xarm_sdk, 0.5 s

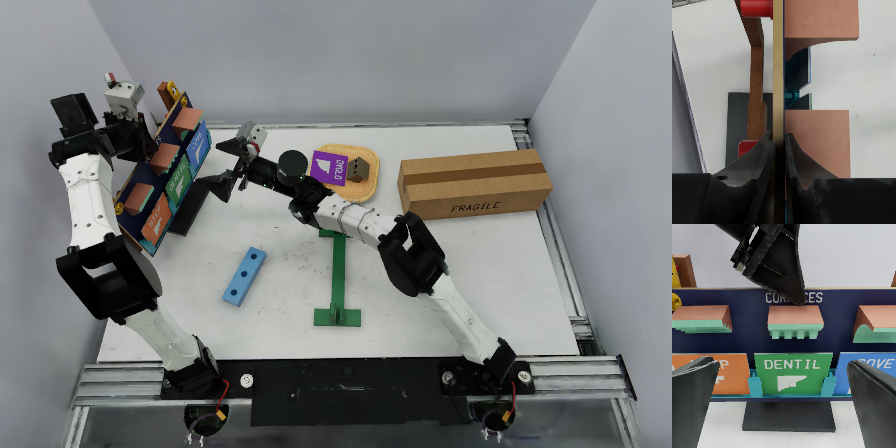R 405 282 272, 27 92 27, 96 -28 0, 89. L 470 433 261, 79 -22 -57, -26 -96 1, 7. Camera -161 5 959, 51 1 -86, -1 -100 -2
right.set_servo_cartesian([405.3, 282.1, 272.1, -0.9, -74.3, -105.3])
right.set_gripper_position(847)
left.set_servo_cartesian([470.1, 432.7, 260.8, 179.1, -55.5, -14.5])
left.set_gripper_position(71)

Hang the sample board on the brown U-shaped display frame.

right.set_gripper_position(850)
left.set_servo_cartesian([469.2, 433.1, 253.5, 179.3, -54.4, -15.5])
left.set_gripper_position(0)
